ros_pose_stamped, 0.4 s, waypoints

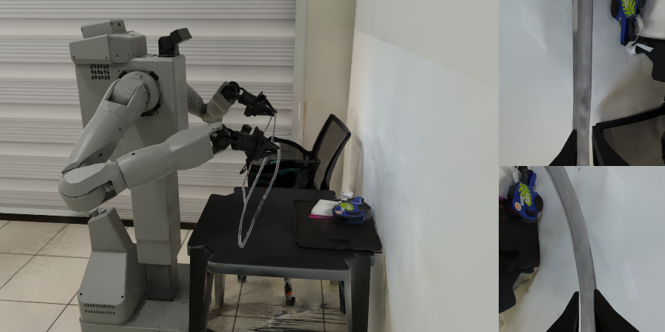R 529 -287 378, 83 46 -32, 39 -7 92, 12. L 496 153 399, 89 -15 -42, -39 22 -90, 12. Camera 589 -1689 830, -10 93 -34, 99 11 0
right_pose: {position: {x: 0.5289, y: -0.2869, z: 0.3779}, orientation: {x: 0.498, y: 0.641, z: 0.538, w: 0.229}}
right_gripper: {position: 0.0122}
left_pose: {position: {x: 0.4958, y: 0.1534, z: 0.3985}, orientation: {x: -0.495, y: 0.682, z: -0.383, w: 0.378}}
left_gripper: {position: 0.0124}

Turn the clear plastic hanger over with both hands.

right_pose: {position: {x: 0.5127, y: -0.3016, z: 0.3847}, orientation: {x: 0.420, y: 0.560, z: 0.623, w: 0.349}}
right_gripper: {position: 0.0000}
left_pose: {position: {x: 0.4981, y: 0.1413, z: 0.4091}, orientation: {x: -0.393, y: 0.623, z: -0.466, w: 0.490}}
left_gripper: {position: 0.0000}
